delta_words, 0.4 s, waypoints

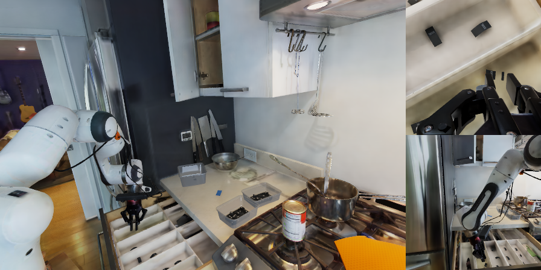R -415 680 864, 0 89 -46, -100 -3 -5, 22. Camera 580, -2 25 97, 100 9 0

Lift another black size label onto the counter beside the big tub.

R right 4 down 9 away 2 ccw 1 tipright 2 close 1
